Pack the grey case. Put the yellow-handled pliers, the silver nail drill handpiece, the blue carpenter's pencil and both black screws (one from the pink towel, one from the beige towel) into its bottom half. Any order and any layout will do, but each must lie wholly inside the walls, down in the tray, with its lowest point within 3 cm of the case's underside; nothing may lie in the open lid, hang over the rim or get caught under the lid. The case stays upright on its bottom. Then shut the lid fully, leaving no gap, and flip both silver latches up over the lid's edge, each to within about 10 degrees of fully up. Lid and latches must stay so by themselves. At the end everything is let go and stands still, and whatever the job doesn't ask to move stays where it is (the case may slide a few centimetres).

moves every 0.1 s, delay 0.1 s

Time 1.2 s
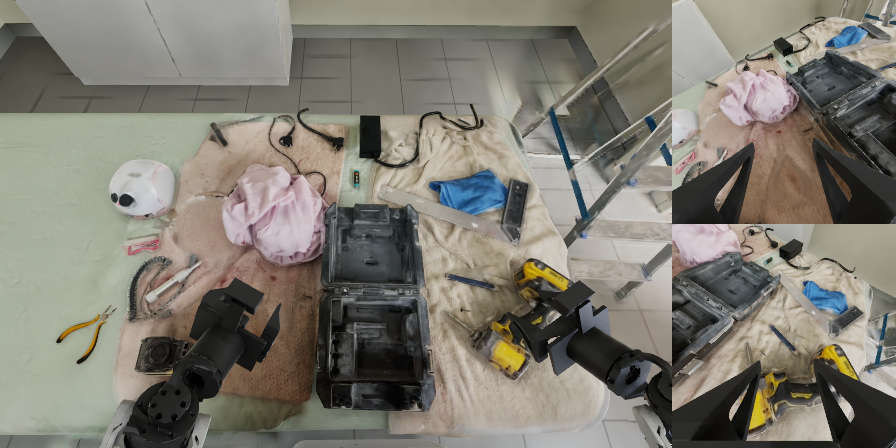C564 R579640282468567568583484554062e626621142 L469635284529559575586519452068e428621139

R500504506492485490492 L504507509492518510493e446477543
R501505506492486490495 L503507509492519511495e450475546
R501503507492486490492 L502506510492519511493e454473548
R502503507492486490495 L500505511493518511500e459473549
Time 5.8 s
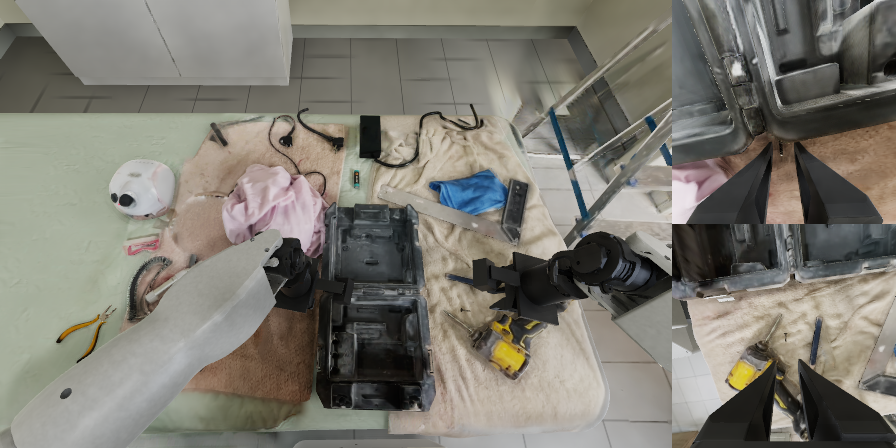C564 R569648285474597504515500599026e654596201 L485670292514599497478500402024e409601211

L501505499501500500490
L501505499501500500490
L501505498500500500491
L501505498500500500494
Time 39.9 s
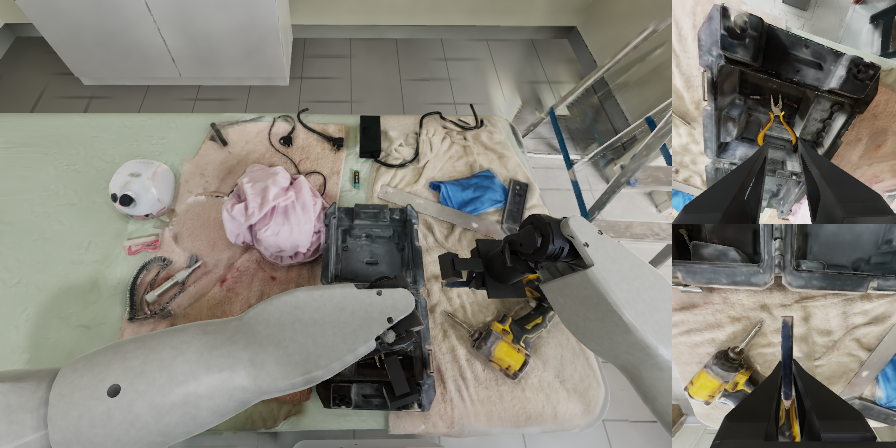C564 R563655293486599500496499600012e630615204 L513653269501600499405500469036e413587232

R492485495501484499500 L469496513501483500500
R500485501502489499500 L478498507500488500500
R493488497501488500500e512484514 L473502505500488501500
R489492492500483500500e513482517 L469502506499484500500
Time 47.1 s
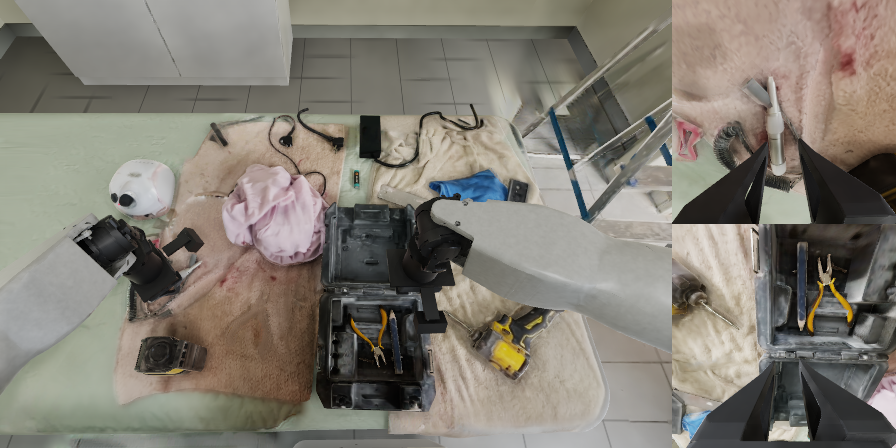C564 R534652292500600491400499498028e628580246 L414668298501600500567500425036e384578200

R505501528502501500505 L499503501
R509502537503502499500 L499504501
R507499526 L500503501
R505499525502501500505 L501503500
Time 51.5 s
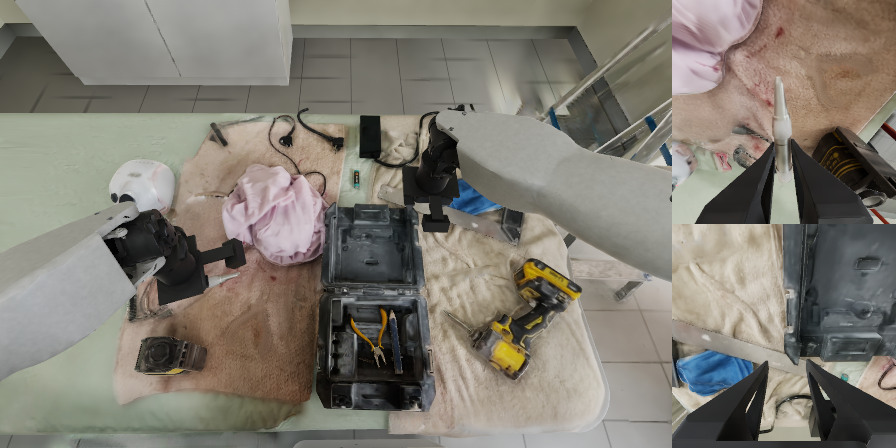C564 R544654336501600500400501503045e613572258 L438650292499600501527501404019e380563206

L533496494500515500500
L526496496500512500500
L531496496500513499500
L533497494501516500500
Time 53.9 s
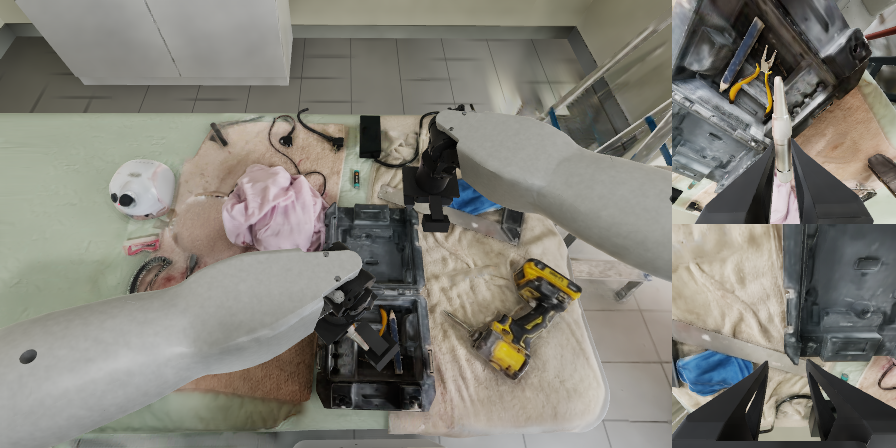C564 R544654336501600500400501503045e613572258 L502648276500600499425500433019e404573235

L533496495501515500500e522511512
L525497495500512500500e518511509
L525508494500509499500
L522520492500510500500
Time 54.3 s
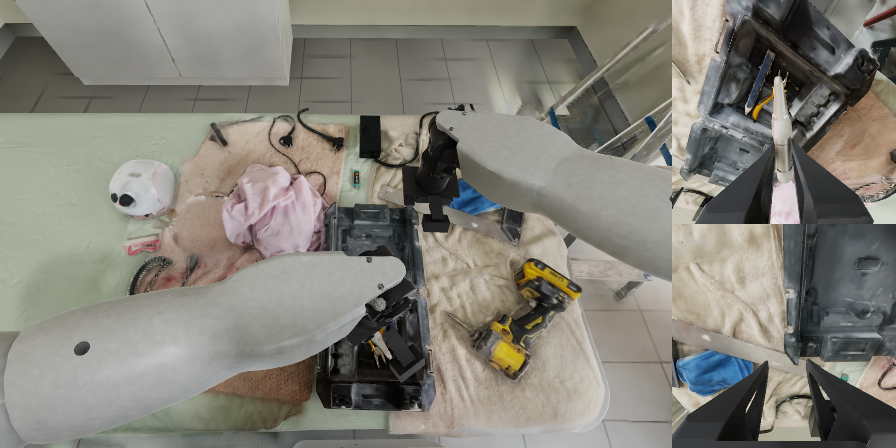C564 R544654336501600500400501503045e613572258 L513647275501600501415501447019e411576239

L513527494500507501500
L505525497e508520493
L502520499e505519490
L500518498
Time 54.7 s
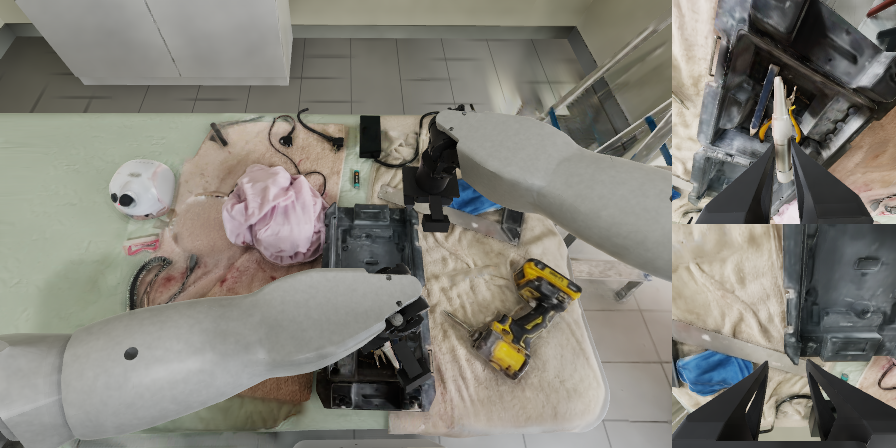C564 R544654336501600500400501503045e613572258 L518655274501600501411501454019e416581239

L499516496
L500511499
L501508501
L501507499e502511493
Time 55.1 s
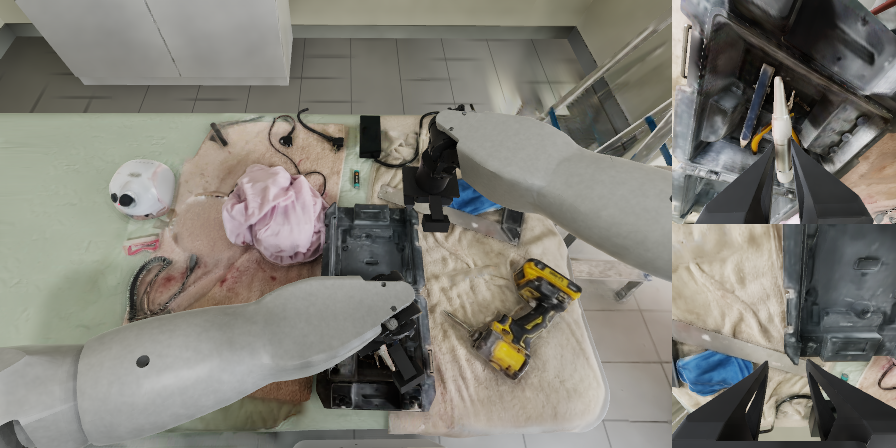C564 R544654336501600500400501503045e613572258 L516661273500600500411500454019e416585237

L501507499e502512492
L501510496
L500512495
L501506498
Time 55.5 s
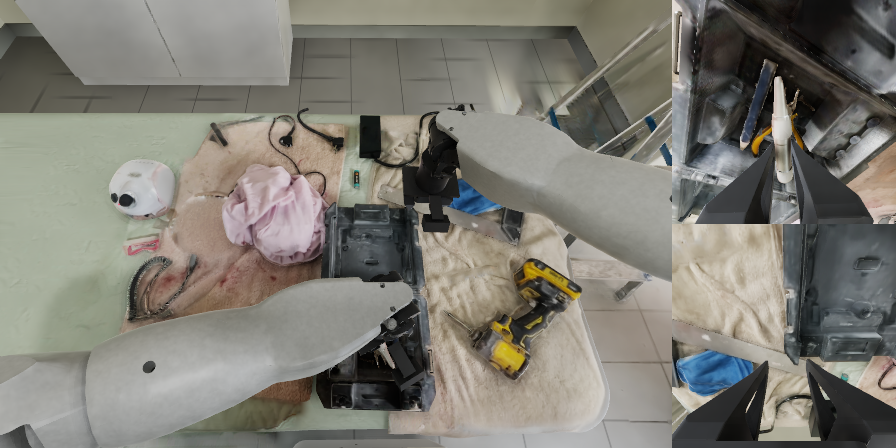C564 R544654336501600500400501503045e613572258 L517663274500600501411501454019e417587236

L501502499
hold
hold
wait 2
R498510501500499500500 L500500501500500500514
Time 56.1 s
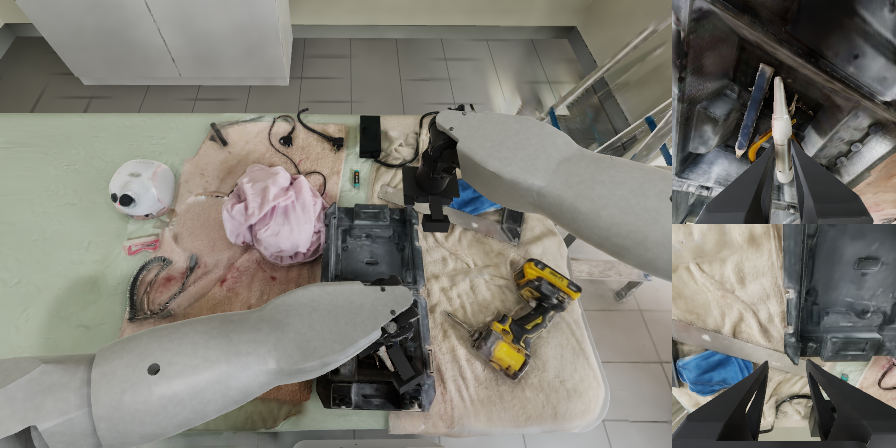C564 R544654336501600500400501503045e612572258 L517665273500600500411500454019e417588235

R495520501 L500500501500500500510
R495522499 L500500500500500500506
R496524494499498500500
R499521495 L498486499499498498500
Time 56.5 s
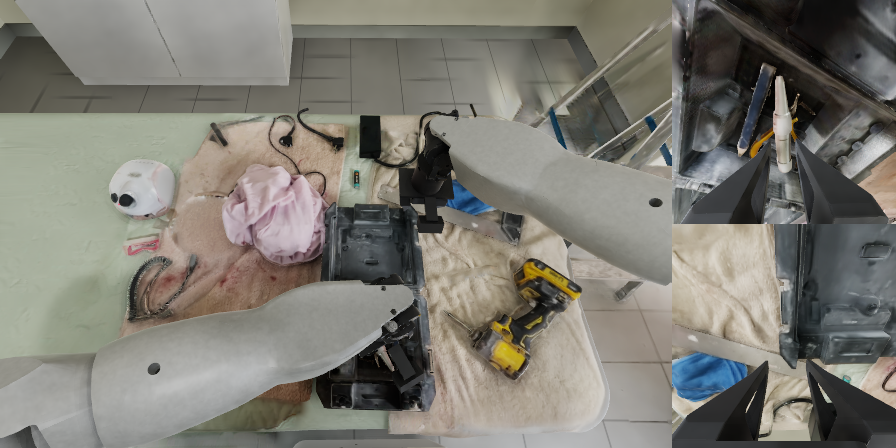C564 R543659338500600501400500503045e610574258 L517664273500600500411500454029e417588235

R501516498 L498471499498496497500
R501513499 L498465499499496496500
R499508499500499500495 L492473502499491493500
R499504498499499500495 L490481499496487489500
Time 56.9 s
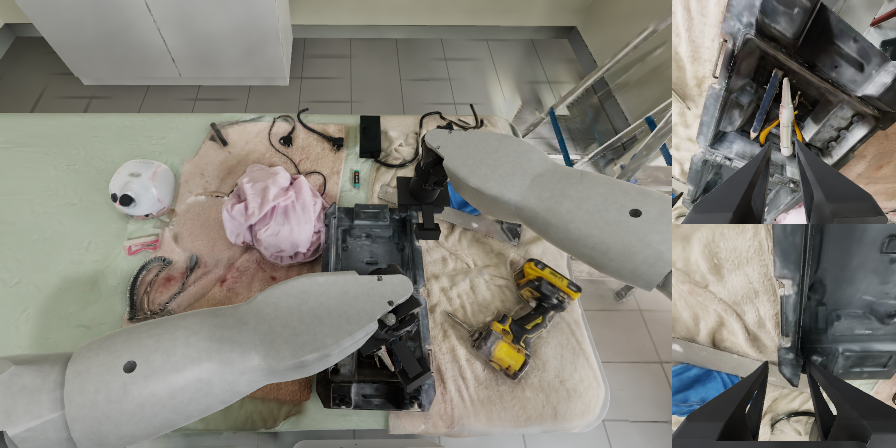C564 R543665338500600501400500503044e608576257 L518654273507600499414505450029e414586234

R499502498499499499494 L487488497495485488495
R500502498500499499494 L485493494494485489495
R499501498500499500494 L488495492494486488495
R500502499500500500494 L489495494495486488500e479505470
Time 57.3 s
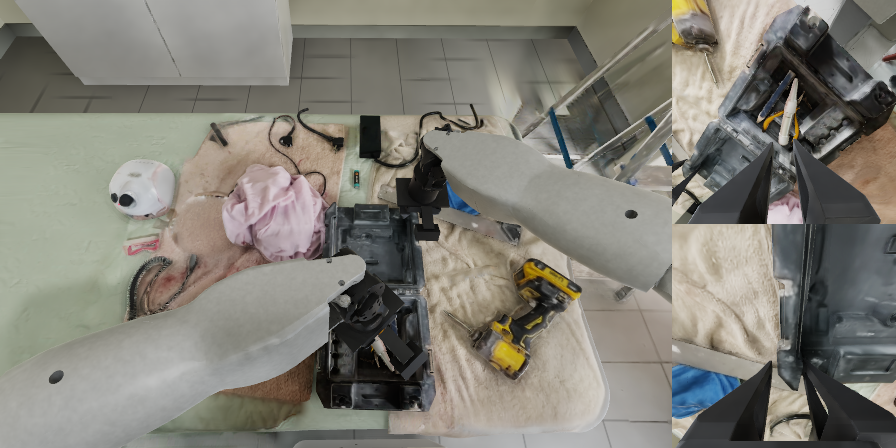C564 R543665337500600500400500502034e607576257 L515648274525597496427517433023e405585227

R500501499500500500494 L488495495495485488500e480505469
R500501499500500500494 L488497492494486488500
R501501500500500500494 L488498491494486489500
R500501499500500500494 L488496494494486488500
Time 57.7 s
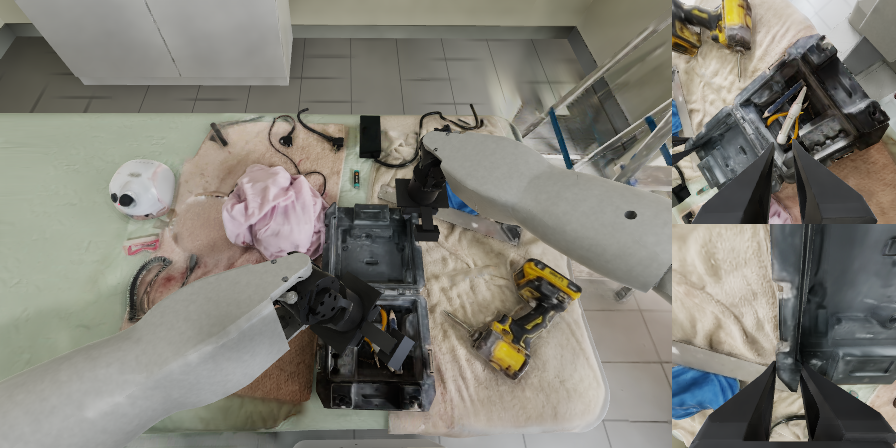C564 R543666337500600500400500502025e608576257 L513644273544590498446524419021e398586216

R500500500500500500494 L489494495495486488495
R499500500500500500494 L488496494495486488495
R498500500500500500494 L489496492494486488494
R500500500500500500494 L489497492494486488500
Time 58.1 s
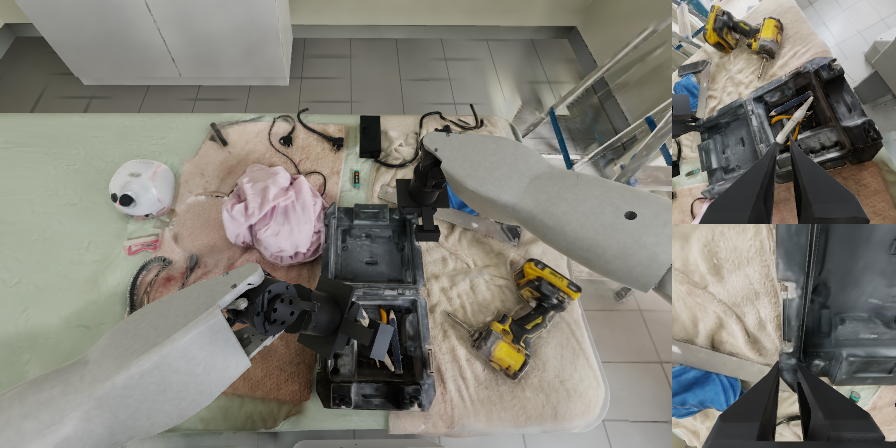C564 R543666337501600500400501502017e608576257 L510640273561579504469528409015e391585205

R499500500500500500495 L489496494494486488500
R499500500500500500495 L489496493494487488500
R499500500500500500507 L490496493495487488500
L490496493495486488500
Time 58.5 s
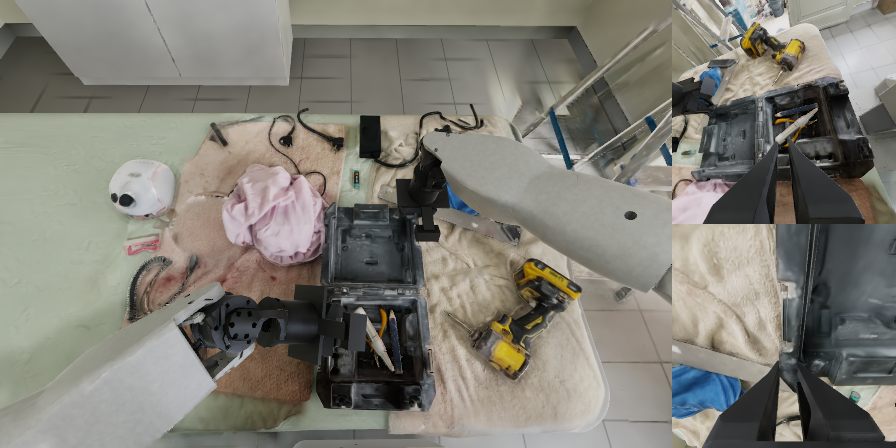C564 R543666337501600500400501502017e608576257 L506636273573567513494525403013e386583195

L490496492494487488500
L490496492494487488500
L490495494494487488495e492496474
L491495493494487488495e493496475
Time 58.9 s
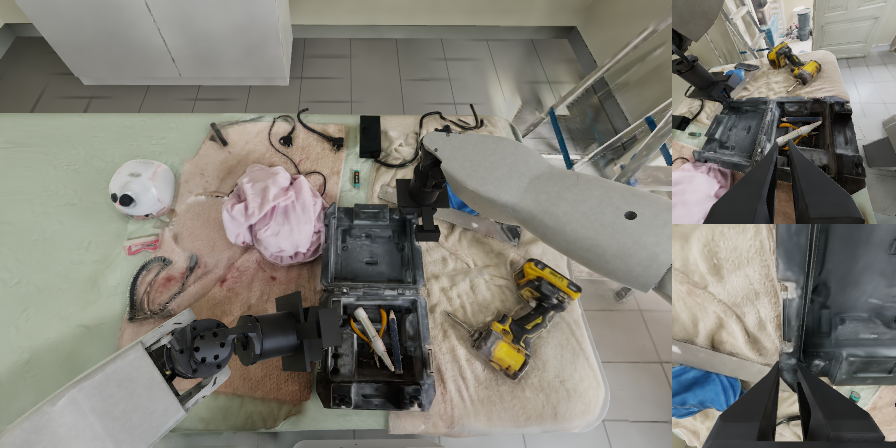C564 R543666337501600500400501502017e608576257 L503632272581554524517518403011e382581186

L492496493495487488500
L493499490495490490500
L494499493496492492500
L495496497497492492495
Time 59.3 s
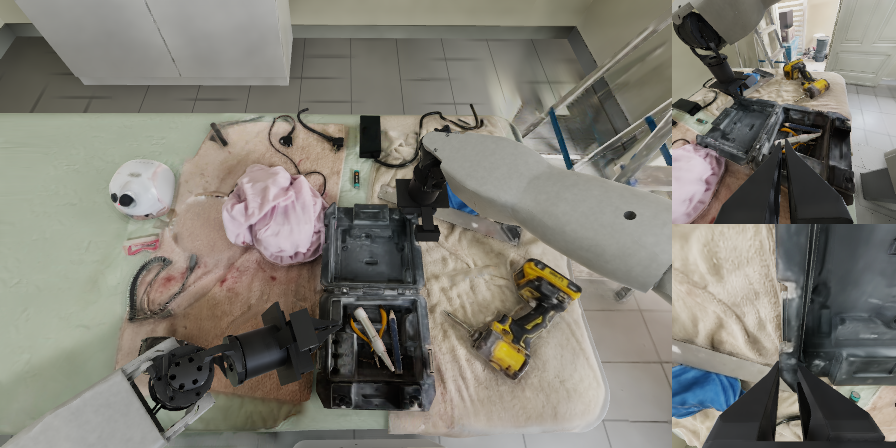C564 R543666337501600500400501502017e607576257 L500630271583542535536508407005e379579179

L495496497497492492495
L494496497497492492500
L496499495497495495500
L498500496
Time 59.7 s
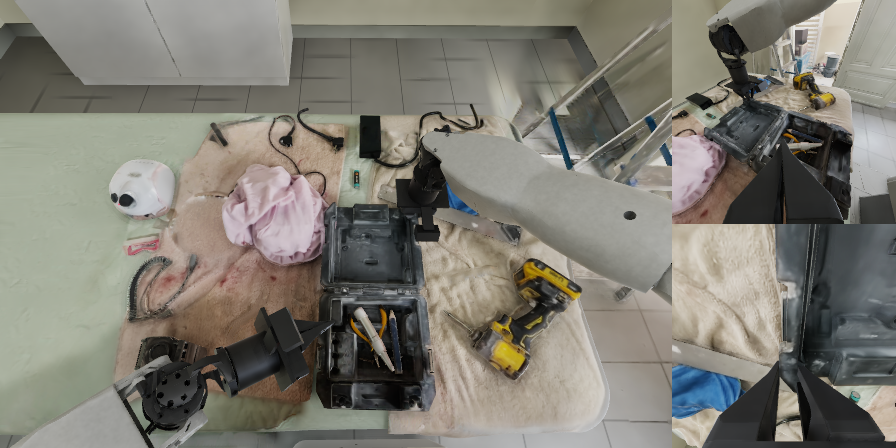C564 R543666337501600500400501502017e607576257 L498628271583534544547500412000e378578175

L500499498499500500507
hold
hold
hold
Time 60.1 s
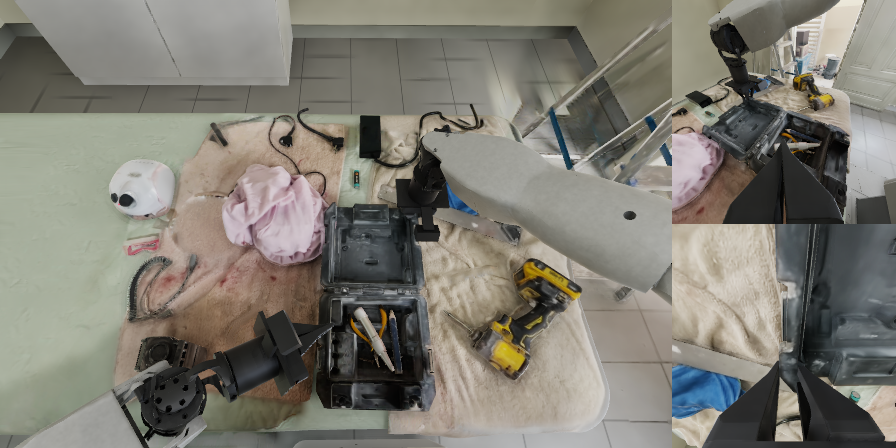C564 R543666337501600500400501502017e608576257 L498628270583534544547499412000e378577174

hold
R500491501503500500500
R500482501506500500500
R501474499511499500500
R502468501514500501500
R504464500517500500500
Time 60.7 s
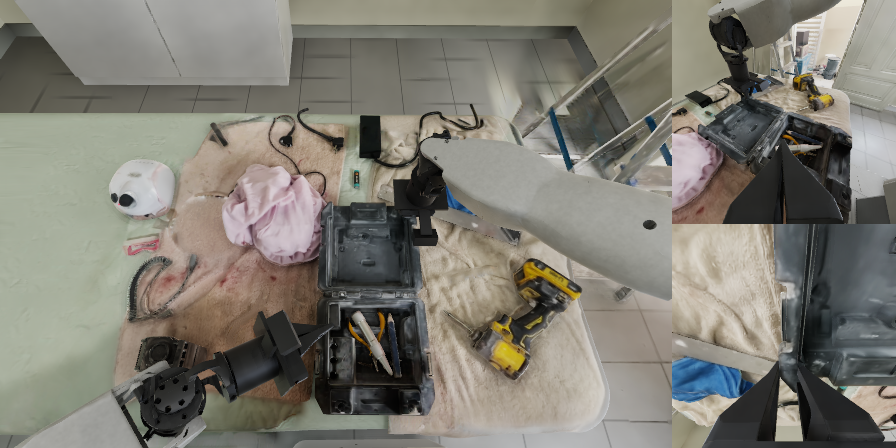C564 R541660336501599512400501501017e613575256 L498628270583534544547499412000e378577174

R505463498519500500500
R504463495520500500500e533498484
R505465492519500500500e530501483
R505466488519501500500
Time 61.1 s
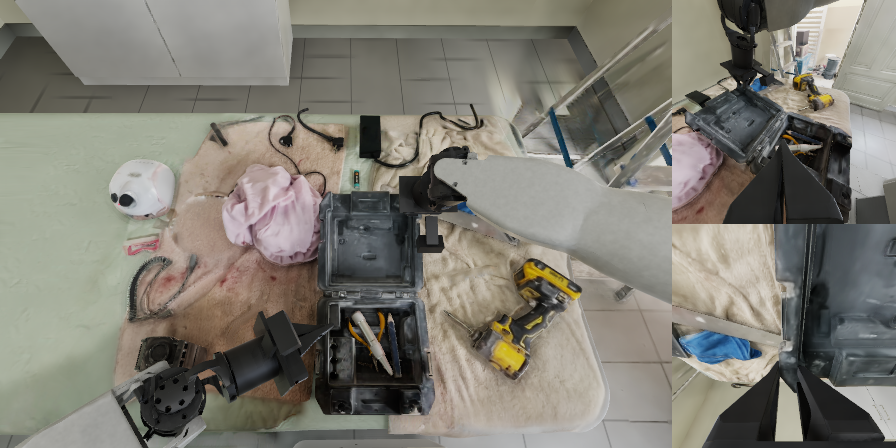C564 R541646335501593538400501500017e626572252 L498628270583534544547499412000e378577174

R506468485518501500500
R505466479516501500500
R504466475515500499500
R503467471514500500500e521502483
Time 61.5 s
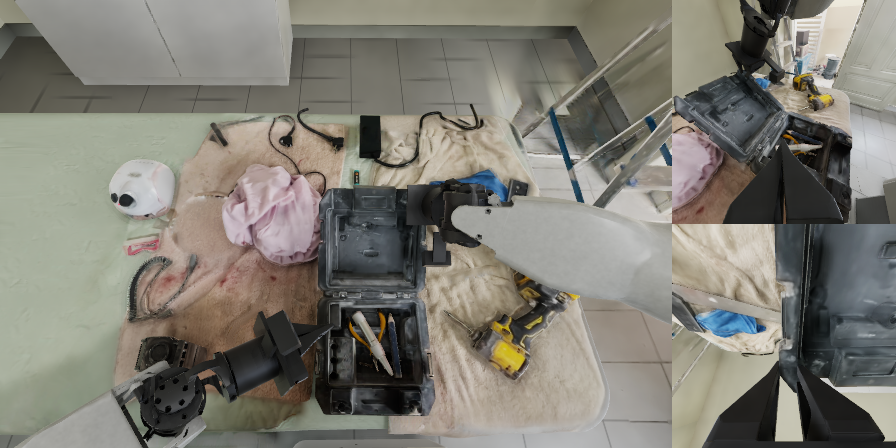C564 R541634328501580560400501501017e635572246 L498628270583534544547499412000e378577174

R502469469513500500500e519505483
R502476467510500500500
R503482466506501500500
R502487476503500500500
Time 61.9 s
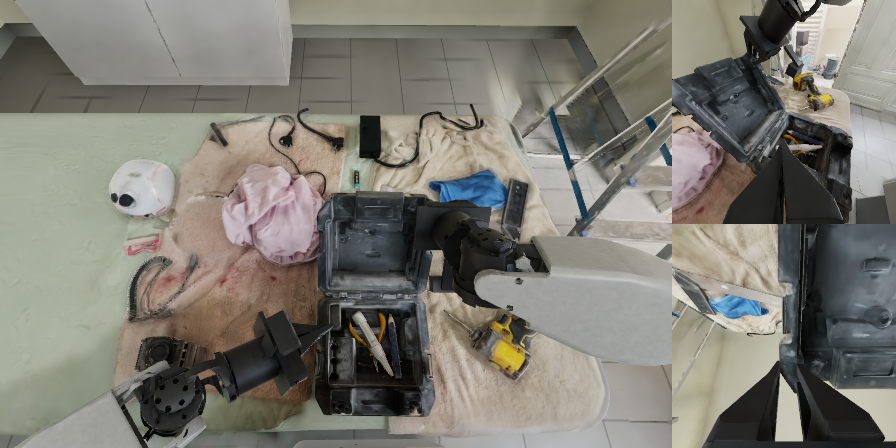C564 R541622316502568573400501501017e642572241 L498628270583534544547499412000e378577174

R502490475502500500500
R503490470503501500500
R501491473e507507489
R501495472e507510488
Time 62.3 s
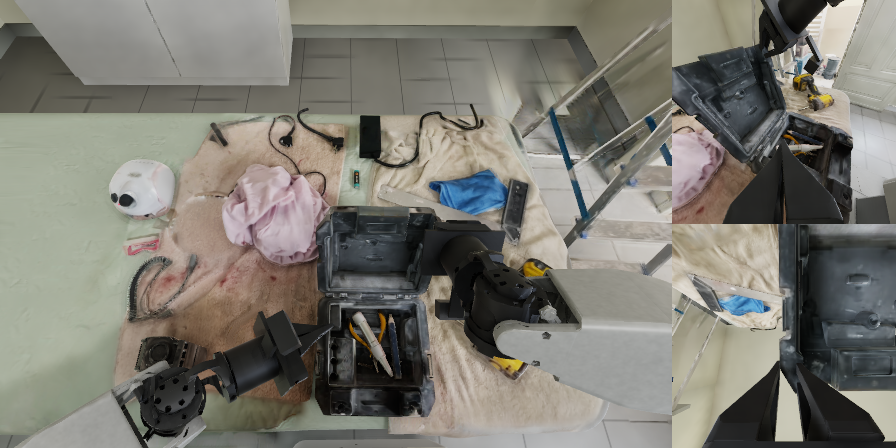C564 R541617306501565576400500502017e645573238 L498628270583534544547499412000e378577174

R502498466501500500500
R501498471
R501502470501500500500
R502504469
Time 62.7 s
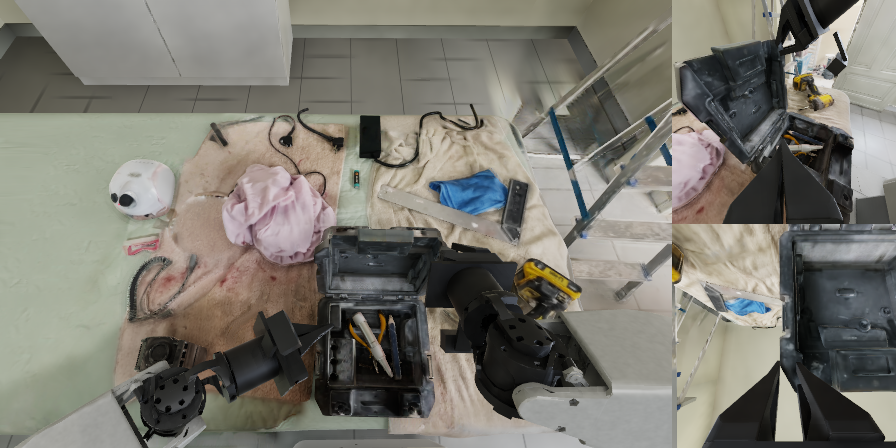C564 R541615296501562578400500501017e647576234 L498628270583534544547499412000e378577174

R501505473500500500500
R501507477e503513487
R503508479500500500500e503515485
R503511477
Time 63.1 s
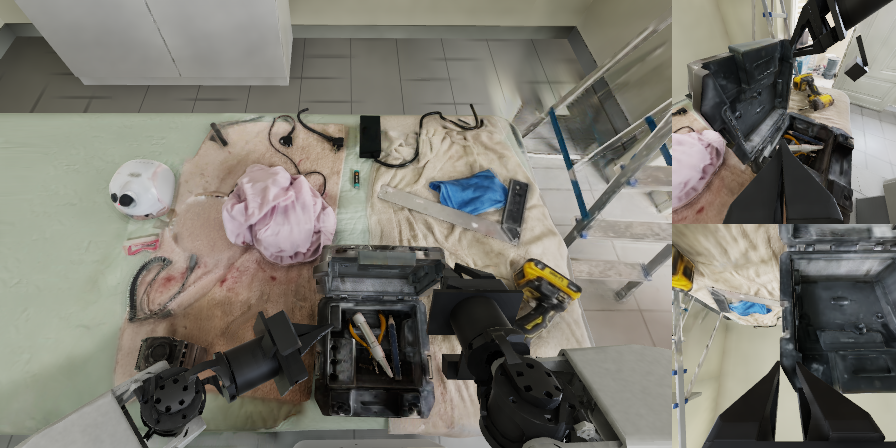C564 R541614288501560580400500501017e647578232 L498628270583534544547499412000e378577174

R502510482
R502510486
R502510487498501499500
R502510486e500511489
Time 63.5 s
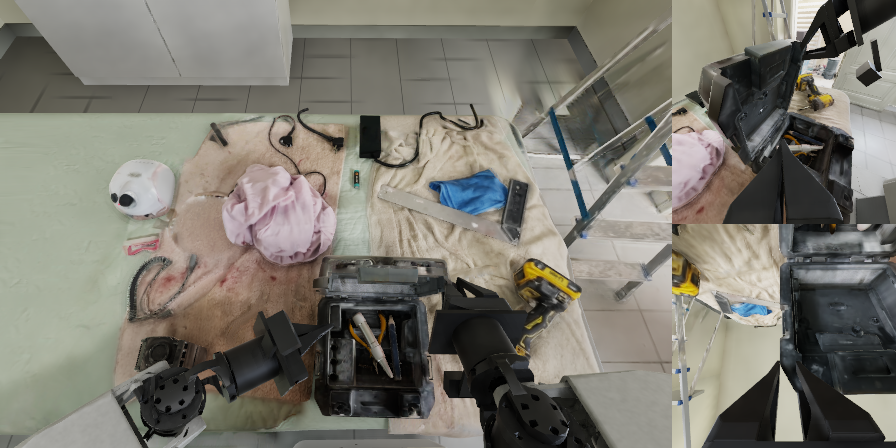C564 R541615283501559581400500501017e648581229 L498628270583534544547499412000e378577174

R502511487e501512488
R502511487498500500500
R502511487
R503510489
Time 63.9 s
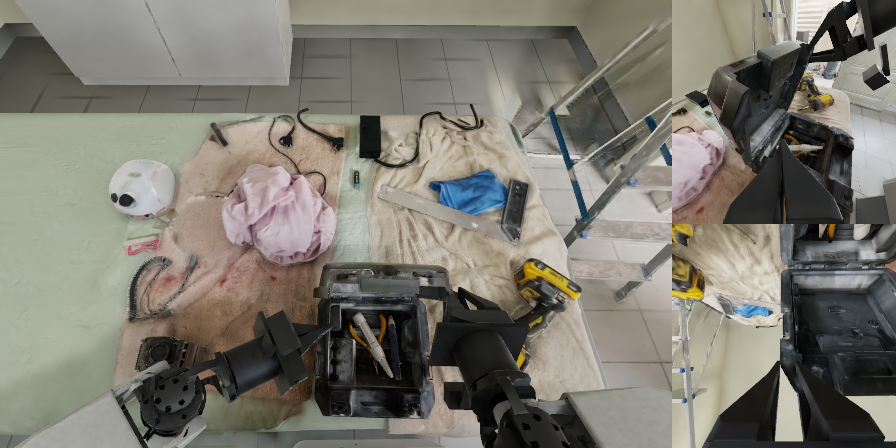C564 R541616280501558581400500502017e648584226 L498628270583534544547499412000e378577174

R503509492
R502509494e501505494
R502508495e501505495
R502509495
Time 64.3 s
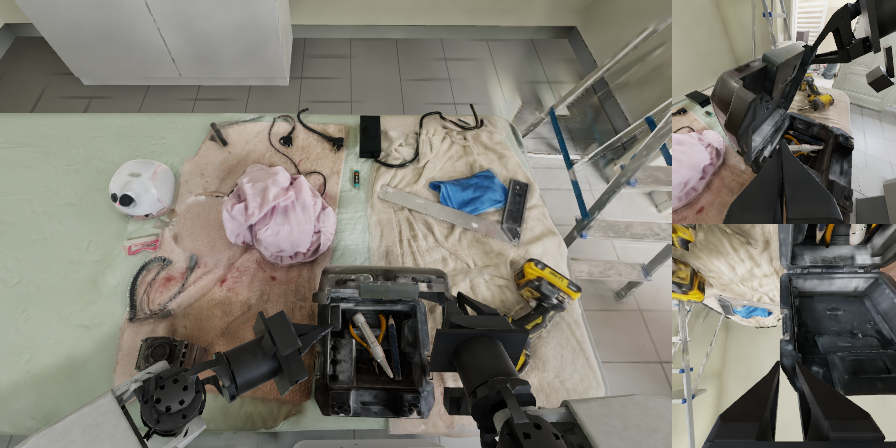C564 R540616279501558581400500501017e648585225 L498628270583534544547499412000e378577174

R503508495
R503508495
R503508495
R502508496
R502507496498500499528 L500500500500500500490
R502507496498500499528
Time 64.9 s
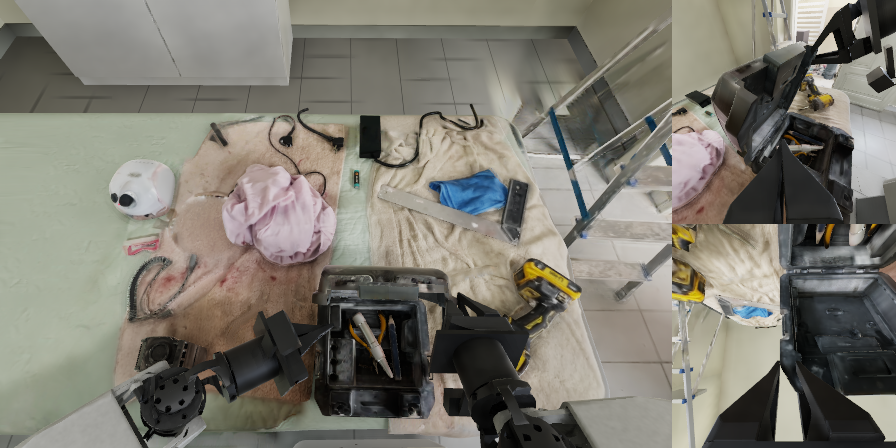C564 R540617278500559581400499501023e648586225 L498628270583534544547499412000e378577174

R504502499500501499517
R503497503
R502497503
R501498502
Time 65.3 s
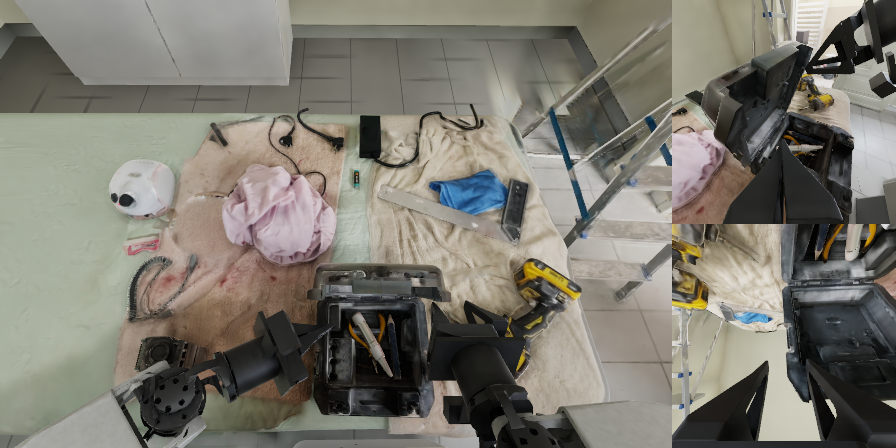C564 R540620276501561579400500501044e648586224 L498628270583534544547499412000e378577174

R501499501
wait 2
R500490493493501501500
R499480486486501502500
R497472485484501503500
R497473486484501502500
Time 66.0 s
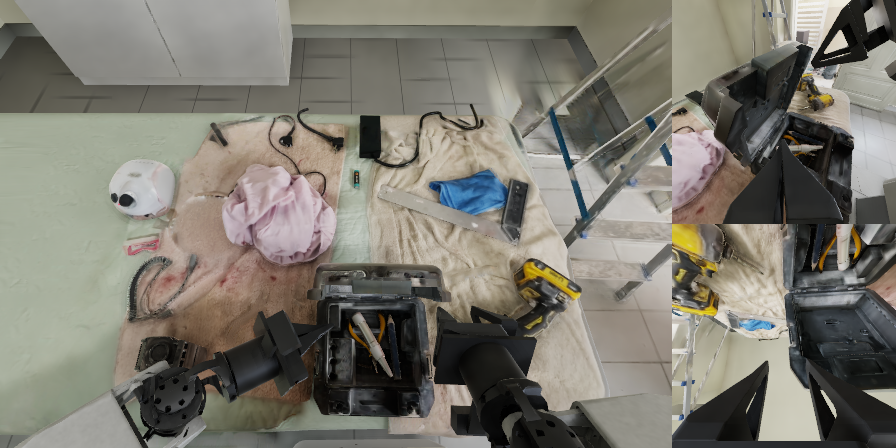C564 R541615273502571570400499504044e648584226 L498628270583534544547499412000e378577174

R495477497484503503500
R493479508485504505500
R491480519486506505500e490475528
R493484523486507504500e491470530
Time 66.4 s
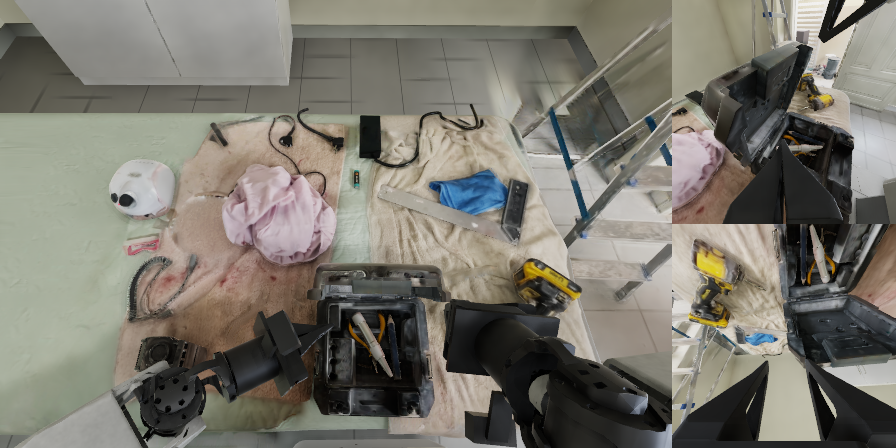C564 R541607273501585552401495510044e645580233 L498628270583534544547499412000e378577174

R492485529485509505500e489470530
R492485536486510505500
R492492535486509504500
R491501530485508503500e485482521
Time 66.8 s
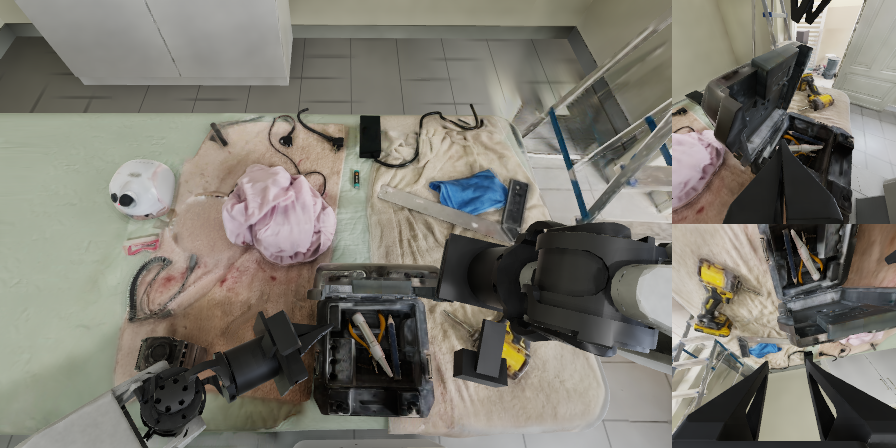C564 R539602284501595532403493524044e642570242 L498628270583534544547499412000e378577174

R490510526485508502500e484480521
R490509529486510502500
R488512531487511502500
R486523523486510502500e478494517
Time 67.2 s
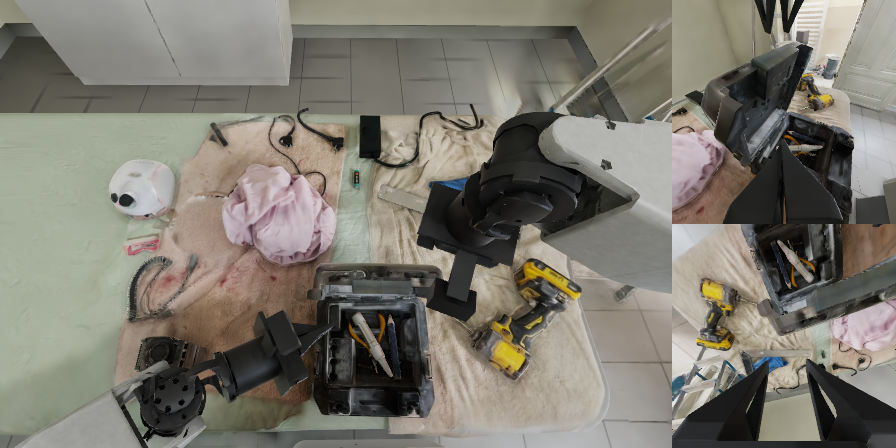C564 R536605295501599511407497538044e636566249 L498628270583534544547499412000e378577174

R487522499488512502500e490490511
R491507484493514503500
R491494479496514505500
R495502477496515504500e510492497
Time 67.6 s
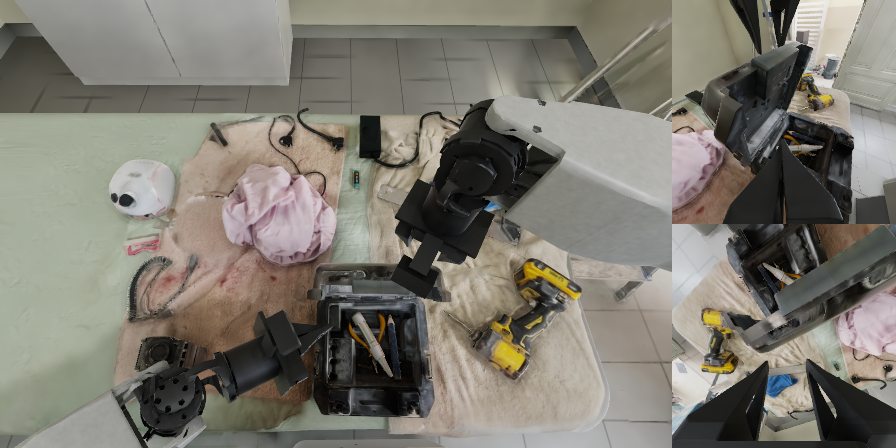C564 R532611294498600497416500554044e631565252 L498628270583534544547499412000e377577174

R496511475495515503500e511491497 L498504490
R497509476495515503500 L496507481
R494503482497515505500 L496512478
R495508479496515505500 L498516480
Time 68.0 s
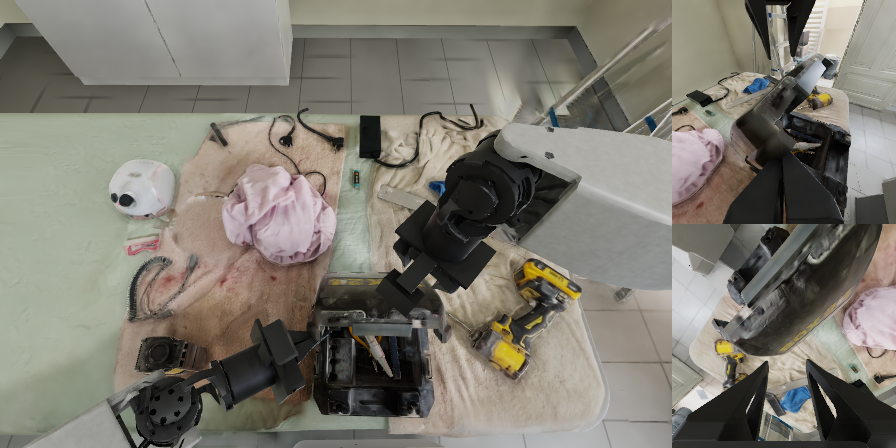C564 R529614285491599492430499572044e635564250 L497629267583534544547499412000e376575173

R496515475495515505500e511507489 L499517484
R496517475495515505500e511509488 L500517485
R497514479496515504500 L500520484
R495513482497515506500 L499522485
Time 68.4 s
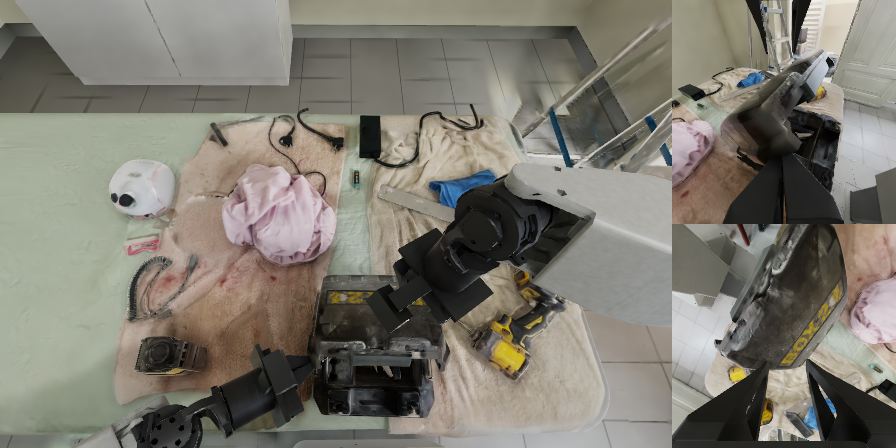C564 R527618277482598490448499586044e639568246 L497635260583534544547499412000e376574170

R495518478496515506500 L500524488
R496521477495515505500 L500524489
R496521479496515505500 L501523492
R495519481497515506500 L501523493
